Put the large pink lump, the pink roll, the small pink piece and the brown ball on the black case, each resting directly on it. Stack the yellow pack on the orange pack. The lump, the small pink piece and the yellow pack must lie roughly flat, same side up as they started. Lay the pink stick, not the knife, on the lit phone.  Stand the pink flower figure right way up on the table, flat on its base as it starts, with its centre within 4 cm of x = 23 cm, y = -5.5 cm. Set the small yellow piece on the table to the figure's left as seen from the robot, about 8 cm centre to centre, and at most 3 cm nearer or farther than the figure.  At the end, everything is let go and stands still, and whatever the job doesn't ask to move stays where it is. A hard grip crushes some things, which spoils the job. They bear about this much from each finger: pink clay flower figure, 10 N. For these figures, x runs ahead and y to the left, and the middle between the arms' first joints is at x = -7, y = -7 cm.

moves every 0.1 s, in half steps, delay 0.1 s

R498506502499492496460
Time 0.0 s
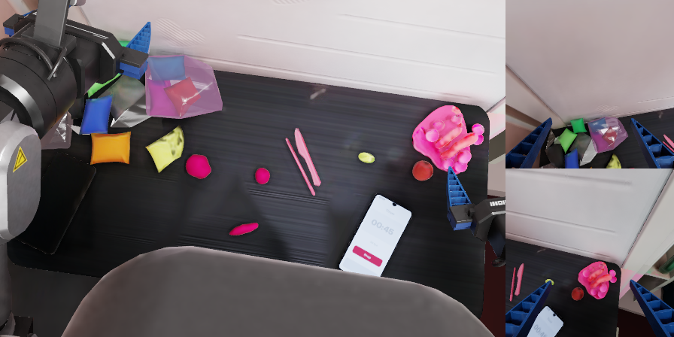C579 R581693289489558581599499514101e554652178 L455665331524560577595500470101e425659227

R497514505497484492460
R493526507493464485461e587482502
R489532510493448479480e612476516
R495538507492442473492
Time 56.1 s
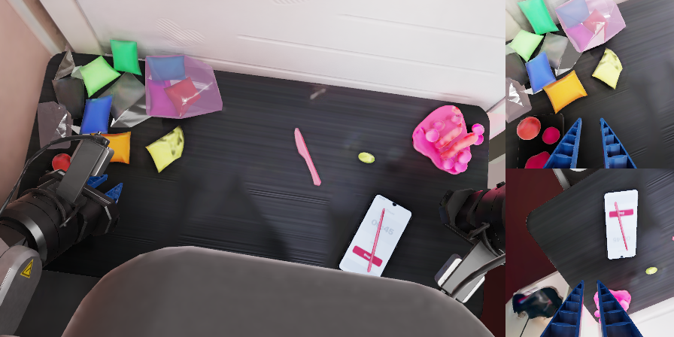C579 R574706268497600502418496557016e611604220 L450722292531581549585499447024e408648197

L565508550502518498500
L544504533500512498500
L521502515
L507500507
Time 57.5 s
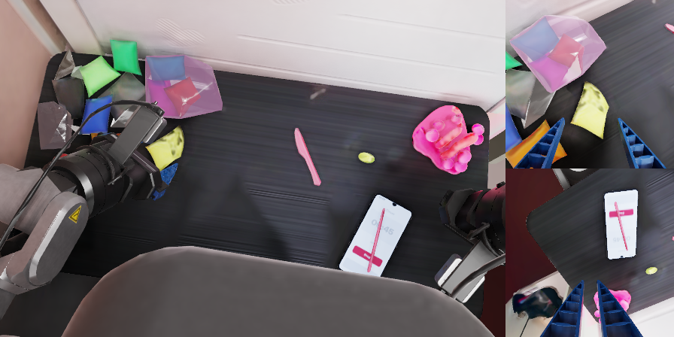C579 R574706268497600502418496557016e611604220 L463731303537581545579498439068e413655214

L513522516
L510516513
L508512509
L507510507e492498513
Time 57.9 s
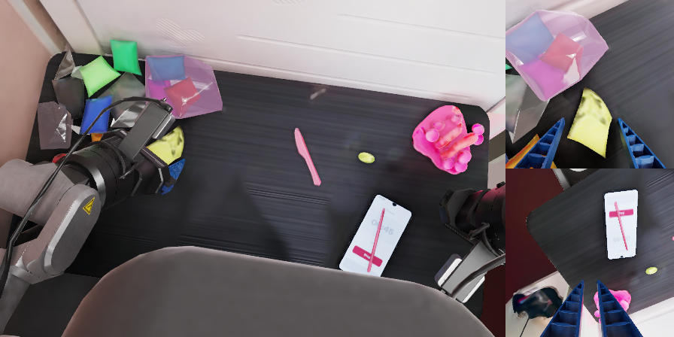C579 R574706268497600502418496557016e611604220 L464734305537581545579498439068e414656217

L503504504e489496510
hold
hold
hold
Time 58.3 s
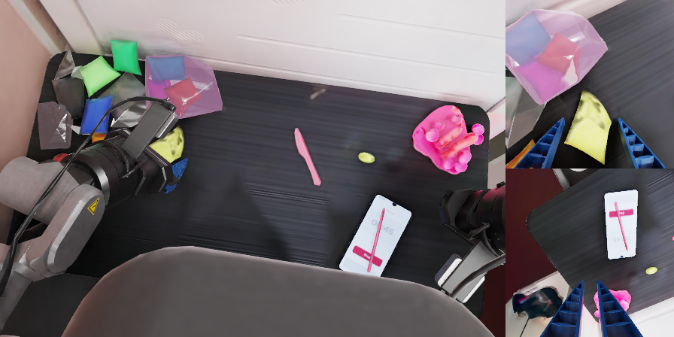C579 R574706268497600502418496557016e611604220 L465735305537581545579498439068e414656218

L498500502500500500460
L500500502500500500460
L500500500502500500460
L500500500500500500460
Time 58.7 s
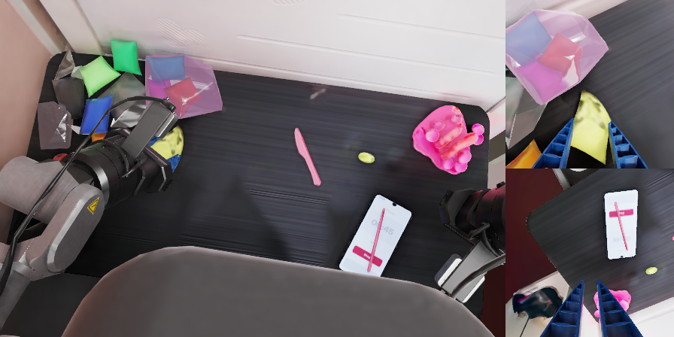C579 R574706268497600502418496557016e611604220 L465734306537581546579498439041e413656218

L500502498500500500460
L500500500500500500460
L500474500
L500450498
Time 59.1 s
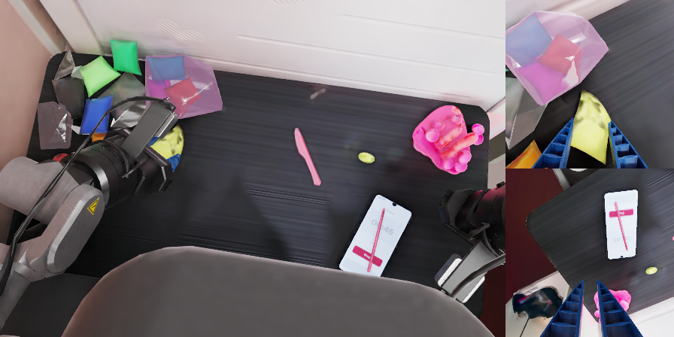C579 R574706268497600502418496557016e611604220 L465733305537581545579498439041e413655218

L499442504
L496450501
L498472502
L498490502
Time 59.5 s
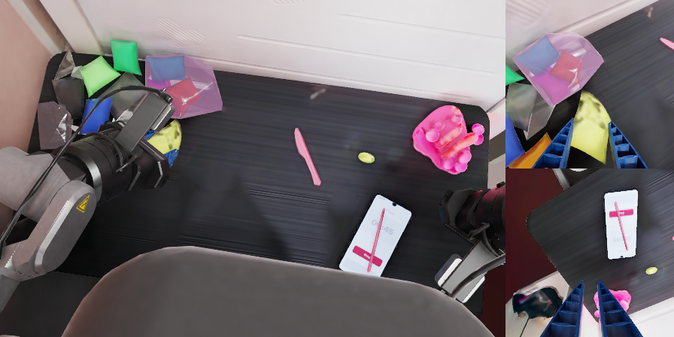C579 R574706268497600502418496557016e611604220 L465724305537581546579498439041e411655217

hold
hold
hold
L472498501500490500490
L448496502500482500490
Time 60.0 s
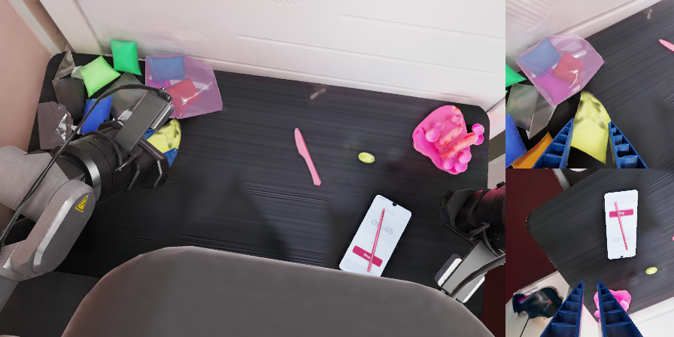C579 R574706268497600502418496557016e611604220 L464723306536581546580498441041e411654215

L415496502500466500490
L397492502500454500490
L411498498500462500490
L433504497500474500490
